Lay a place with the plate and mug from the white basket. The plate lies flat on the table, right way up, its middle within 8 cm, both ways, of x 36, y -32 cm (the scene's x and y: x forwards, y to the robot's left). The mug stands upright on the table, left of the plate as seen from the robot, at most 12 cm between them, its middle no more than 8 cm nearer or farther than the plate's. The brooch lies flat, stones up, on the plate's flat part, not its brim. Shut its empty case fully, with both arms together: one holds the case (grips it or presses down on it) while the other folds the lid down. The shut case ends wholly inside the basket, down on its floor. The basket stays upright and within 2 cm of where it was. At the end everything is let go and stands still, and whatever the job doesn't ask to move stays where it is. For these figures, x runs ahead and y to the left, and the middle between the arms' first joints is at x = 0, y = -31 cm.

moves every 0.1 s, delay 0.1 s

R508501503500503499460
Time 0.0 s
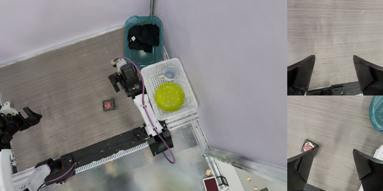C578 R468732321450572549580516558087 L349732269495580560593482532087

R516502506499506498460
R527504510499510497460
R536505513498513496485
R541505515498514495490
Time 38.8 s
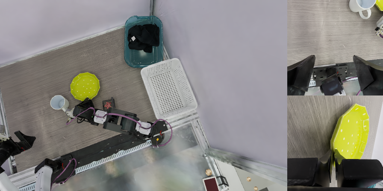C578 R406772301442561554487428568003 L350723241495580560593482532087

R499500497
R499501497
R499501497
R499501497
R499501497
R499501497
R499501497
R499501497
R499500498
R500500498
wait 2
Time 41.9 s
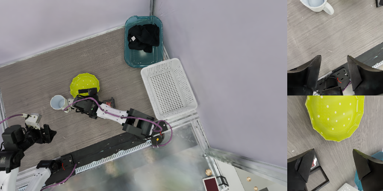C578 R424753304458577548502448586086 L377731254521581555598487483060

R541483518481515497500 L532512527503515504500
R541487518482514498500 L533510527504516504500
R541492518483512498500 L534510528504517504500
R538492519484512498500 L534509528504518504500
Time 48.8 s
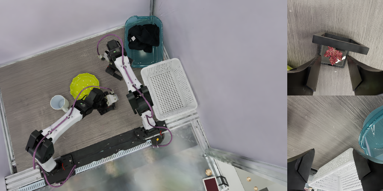C578 R471746337486599506550501587086 L444770291548585520540499408059

L498503499
L498503498
L498502498
L498502498
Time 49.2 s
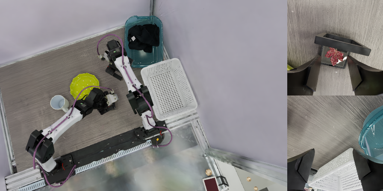C578 R471746337486599506550501587086 L444771292548585521541499409059

L498502498
L498502498
L498502498
L498504497
L497505497
L497504498
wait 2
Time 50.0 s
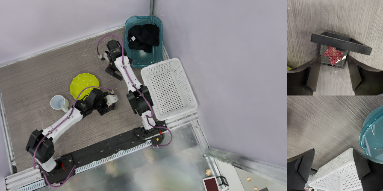C578 R471746337486599506550501587086 L443772291547586520541499409059

hold
L500500500500500500494
L500500500500500500494
L500500500500500500488
L500500500500500500488
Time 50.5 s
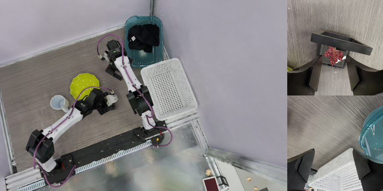C578 R471746337486599506550501587086 L443772291547586520541499409053

L500500500500500500488
L500500500500500500488
L500500500500500500488
L500500500500500500488
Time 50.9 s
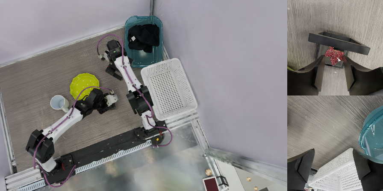C578 R471746337486599506550501587086 L443772291548586520541499409042

L500500500500500500494
L500500500500500500494
L498492499500500500494
L496485499500500500504
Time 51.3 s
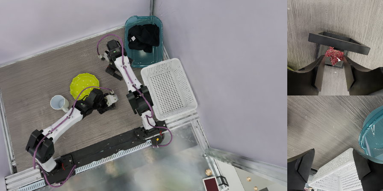C578 R471746337486599506550501587086 L443772291548586520541499409042

L494477498
L494469496
L492459496
L493448498
L496450502503500498500
L498458504504500498500
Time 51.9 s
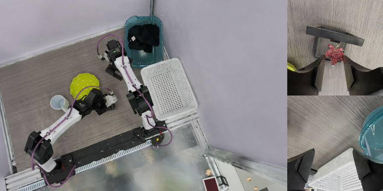C578 R471746337486599506550501587086 L441768288546587517541496409042

L498469504504500498500
L497477503503500498500
L498478504503500498500
L498478505503500498500
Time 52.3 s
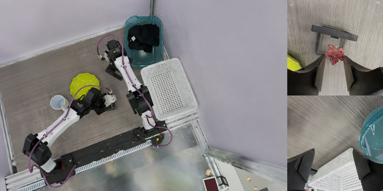C578 R471746337486599506550501587086 L441764288546587517541497409042

L499479505504500498500
L500482506504500498500
L500489504
L500498502
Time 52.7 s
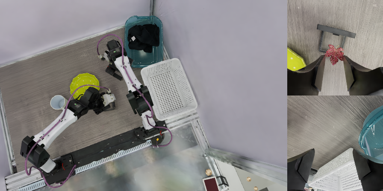C578 R471746337486599506550501587086 L441759289547586520541499409042

L499504500
L499505499
L499505499
L499505499
L499505499
L499505499
L500505499
L500505499
L500505499
L491504507
L483504515
L473503524
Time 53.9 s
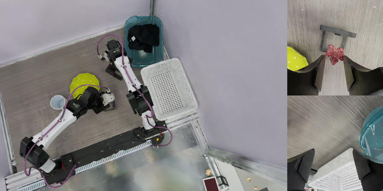C578 R471746337486599506550501587086 L440758291547585521541500409042

L470503529
L472502530498503499500
L475501527498504498500
L476503525498505497500
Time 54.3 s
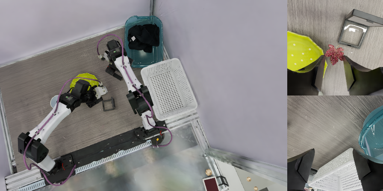C578 R471746337486599506550501587086 L428758301545586524544502410042

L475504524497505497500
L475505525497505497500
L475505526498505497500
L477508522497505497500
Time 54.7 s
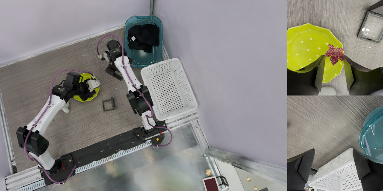C578 R471746337486599506550501587086 L418759311545586524544502410042

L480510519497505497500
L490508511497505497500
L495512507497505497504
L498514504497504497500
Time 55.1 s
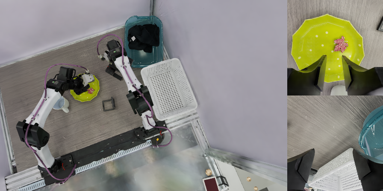C578 R471746337486599506550501587086 L409762319545586523544502410035

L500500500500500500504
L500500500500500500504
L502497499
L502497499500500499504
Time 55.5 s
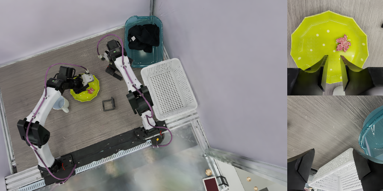C578 R471746337486599506550501587086 L408764319544587522543501410026

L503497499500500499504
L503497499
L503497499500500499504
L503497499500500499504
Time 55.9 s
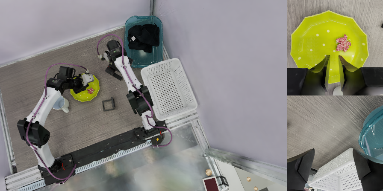C578 R471746337486599506550501587086 L408764319544587522543501410019

L503497499
L503497499500500499504
L502497499
L502497499500500499504
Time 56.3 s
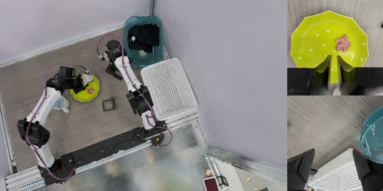C578 R471746337486599506550501587086 L408764319544587522543501410012

L502497499500500500504
L502497499
L502497499500500500504
L501497499500500500504
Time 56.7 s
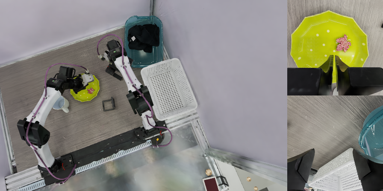C578 R471746337486599506550501587086 L408764319544587522543501410004

L501497500
L501497500500500500504
L501497500
L500497501
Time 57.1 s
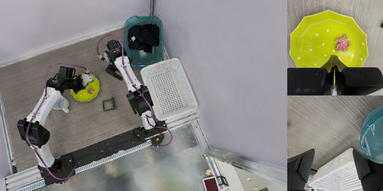C578 R471746337486599506550501587086 L408764319544587521543500410000

L500497502
L500497502
L501497502
L500499501
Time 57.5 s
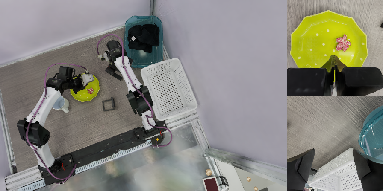C578 R471746337486599506550501587086 L408763319544587522543501410000

hold
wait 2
L502501498500506499540
L503502497500512499540
L505503495500520498540
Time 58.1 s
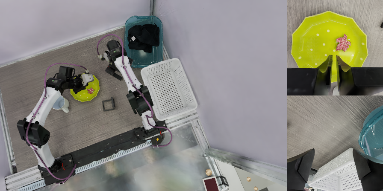C578 R471746337486599506550501587086 L408763319544587521542501409023

L508506494499526498520
L509514490497530498516
L508524487494531499507
L507530482492532500500
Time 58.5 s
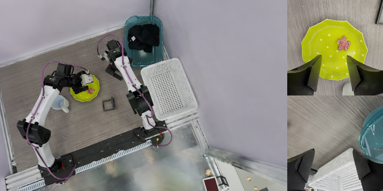C578 R471746337486599506550501587086 L410757321549585517523506403057

L506529481491533499500
L506525481492531499500
L506523480492529498500
L504523479491521499500
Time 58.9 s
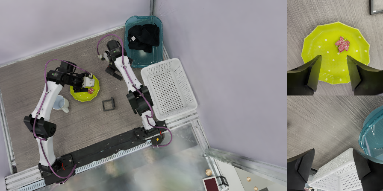C578 R471746337486599506550501587086 L412759320551586503496506400058

L503522480491514499500
L504526483491508499500
L505529486492505499500
L506532488492504498500
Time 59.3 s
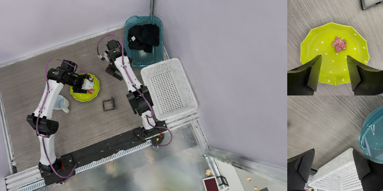C578 R471746337486599506550501587086 L412760318551586496484505401058

L506534488492503499500
L507531491494503498500
L508530493495503498500
L509529493496503498500
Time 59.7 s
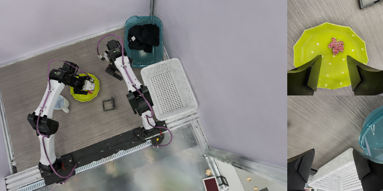C578 R471746337486599506550501587086 L412764317550586493484501401058

L510527494496503498500
L509524494496502498500
L507518495497502498500
L506518494496502498500
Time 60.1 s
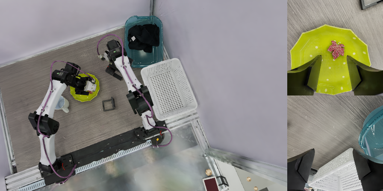C578 R471746337486599506550501587086 L413767317550586492483501401058

L505518492495502498500
L505516492495502498500
L505516492495502498500
L504516493496502498500
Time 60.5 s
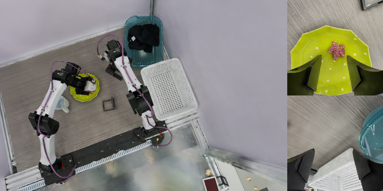C578 R471746337486599506550501587086 L413768317551586492483501401058

L503515494496502499500
L502513496497501500500
L501508499
L500502500
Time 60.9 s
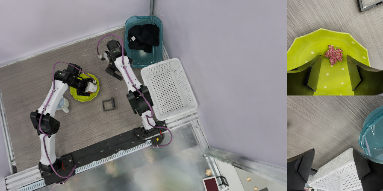C578 R471746337486599506550501587086 L414772315552585488482498402058

L500498501
L499497501
L499497501
L499497501
L499497501
L499497501
L499497501
L499497501
L499498501
L499498501501500500494
L499498501501500500494
L499498501501500500488
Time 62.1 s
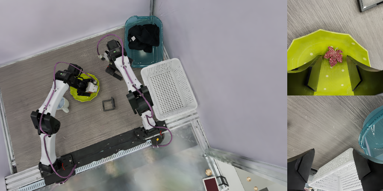C578 R471746337486599506550501587086 L415772315552585488482497402055

L500498500501500500488
L500498500501500500488
L500498500500500500488
L499498500500500500488
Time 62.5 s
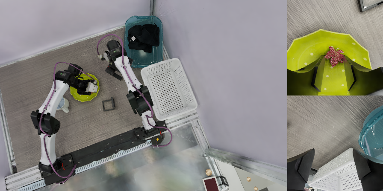C578 R471746337486599506550501587086 L415772315552585488482498402042

L499498500500500500494
L500498500500500500494
L500492500500500500494
L500486500500500500504
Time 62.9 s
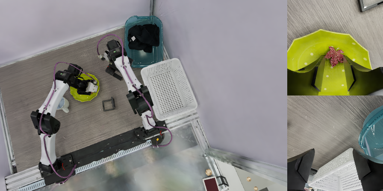C578 R471746337486599506550501587086 L415772315552585488482498402042

L500480501
L500476500
L499478497
L499482495
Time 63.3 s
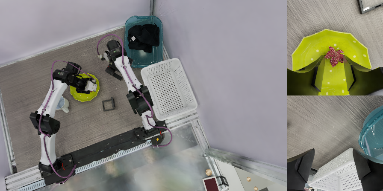C578 R471746337486599506550501587086 L415766317553585491482501402042

L498491494496500501500
L498501493495500501500
L497514491493500502500
L498517492493500502500
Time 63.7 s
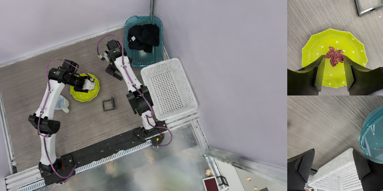C578 R471746337486599506550501587086 L415758317553584493481504402042

L499516494494500501500
L499516495495500501500
L499514496496500501500
L500509497
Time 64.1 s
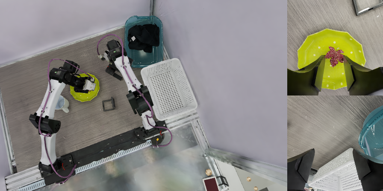C578 R471746337486599506550501587086 L415761316552585491481501402042

L499505498
L500503499
L500502500
hold
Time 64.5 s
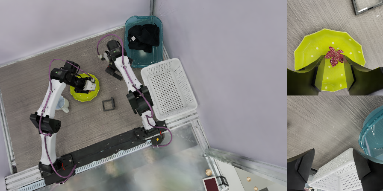C578 R471746337486599506550501587086 L415762315552585489481499402042

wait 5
L493504505
L486508509
L488507508
L484505510
L483500510
L484498510
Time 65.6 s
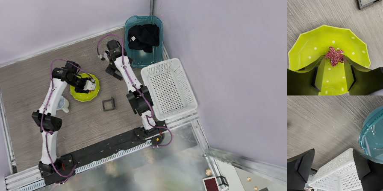C578 R471746337486599506550501587086 L412768317552585487480497402042

L486500508
L488501504
L490501504
L491502504
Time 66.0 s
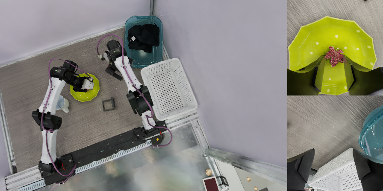C578 R471746337486599506550501587086 L409769319552585488480498402042

L491503504
L492505504
L493504505
L494501506
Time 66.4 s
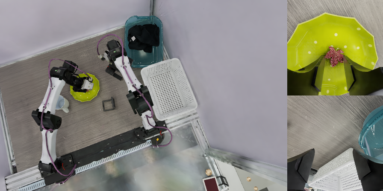C578 R471746337486599506550501587086 L408771318552585487480497402042

L495499506
L495498505
L495497506
L495496505
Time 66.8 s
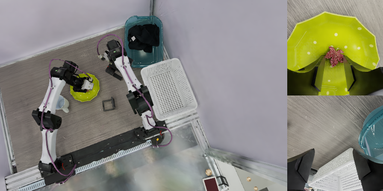C578 R471746337486599506550501587086 L408772319552585487480497402042

L495496505
L497496504
L500496502
L502496501
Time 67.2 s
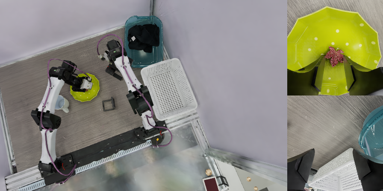C578 R471746337486599506550501587086 L406772320552585488481498402042

L502497501
L502497501
L502497501
L502497500
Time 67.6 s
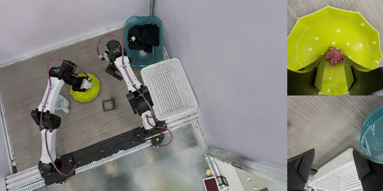C578 R471746337486599506550501587086 L406772320552585489481498402042

L502497500
L501498499
L501498499
L501498499
L501498499
L501498499
L501498499
L501498499
L500498499
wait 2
L501498499499500500515
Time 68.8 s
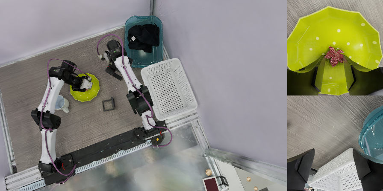C578 R471746337486599506550501587086 L407772320552585489481499402042

L501498499500500500515
L500498499500500500513
L499503498
hold
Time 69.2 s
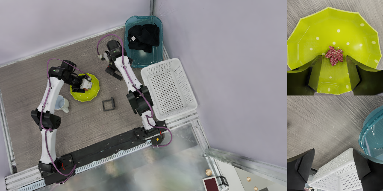C578 R471746337486599506550501587086 L407771320552585489481498402056

hold
L500498502
L500486503505500499500
L500475503508500498500
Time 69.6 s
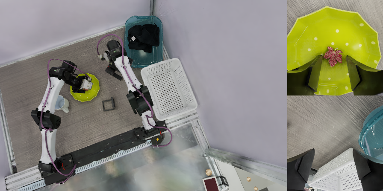C578 R471746337486599506550501587086 L406772319552585488481497402056

L501462499512501497531
L502453498517501495531
L503453492518502495522
L504457491519503495500
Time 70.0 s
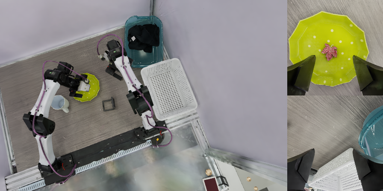C578 R471746337486599506550501587086 L406763315553584493481504402086

L505463490519504495500
L504470487517504496500
L503475483515504496500
L503475481515504496500
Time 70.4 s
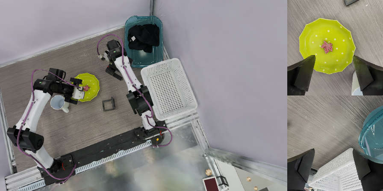C578 R471746337486599506550501587086 L405750308557582504479520404086

R493501493500496499500 L503477478515505496500
R486501486500493498500 L502478475514505497500
R478502476500489497500 L501480474514505497500
R470502467499485496500 L500482473513505497500
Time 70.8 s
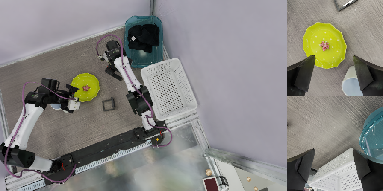C578 R470747335487599506548501588086 L404742297559579512477532408086

R467500463500483496500 L500485472512505498500
R469496465501483497500 L500485472511505498500
R472496465501483496500 L500486472511504498500
R473496465501484496500 L499486471511504498500
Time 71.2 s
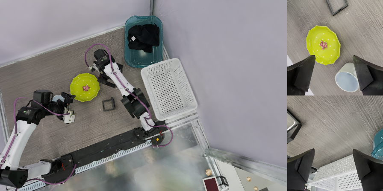C578 R459748325489599502533501594086 L403735285562576519474543413086

R474498464500483495500 L499487470510504498500
R475499462500483495500 L499486470510505498500
R476499462499483494500 L499487470509505498500
R477500462499483494500 L499489469508505498500
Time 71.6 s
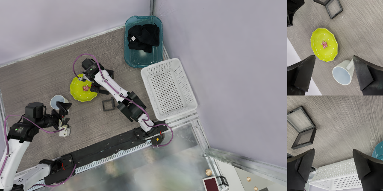C578 R448748316492600502516500599086 L402729274564572526472554420086

R478502462499483493500 L498490467507505498500
R477504463499484494500 L497491465506505499500
R479507463499484494500 L497494468504504499500
R481510464499485494500 L497497473502503500500
